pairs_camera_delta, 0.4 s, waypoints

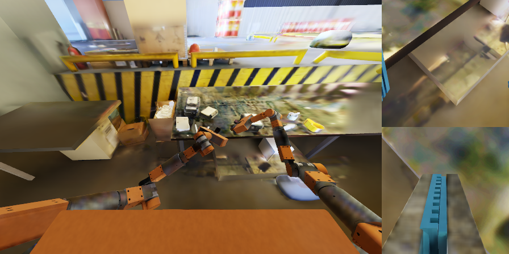R 337 16 867, -42 35 84, 65 -52 55, 0. L 184 62 711, 52 8 85, 75 43 -50, 64. Base. Camera 704, -2 -74 -67

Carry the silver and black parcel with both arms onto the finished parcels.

R: position x=+12 y=-11 z=+12 rotation rx=+0.6 ry=-7.3 rz=-3.5 | L: position x=+0 y=+0 z=+0 rotation rx=+0.0 ry=-0.1 rz=+0.0 | base forward=+2 left=+0 turn_left=+0.0
